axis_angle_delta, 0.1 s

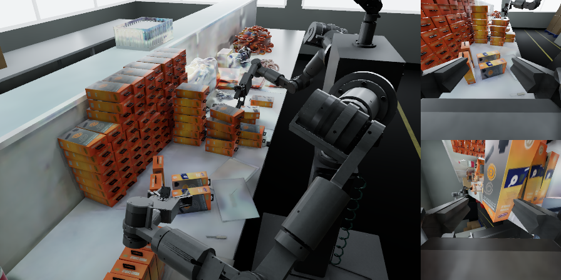R 422 -455 254, 13 90 -41, -4 -41 -91, 74. L 470 308 249, 12 -92 -37, -99 -13 0, 72. Camera 123 1049 942, 24 -82 -51, -96 -28 0

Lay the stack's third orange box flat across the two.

right position: 0.0 -1.0 -2.8; rotation: 0.99 -0.09 -0.13 15.0; gripper: 7.4
left position: 0.0 0.0 0.0; rotation: 0.04 -0.62 0.78 0.1; gripper: 7.4
